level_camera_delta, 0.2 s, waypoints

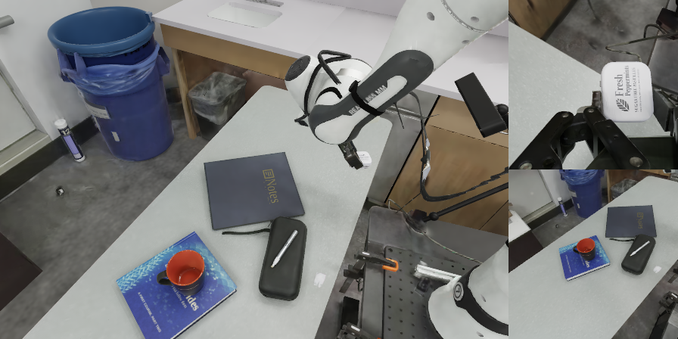R 284 612 619, 57 82 4, 8 0 -100, 49. Camera 809, 0 73 68, 100 0 0

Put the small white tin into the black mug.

R499498499500500500460
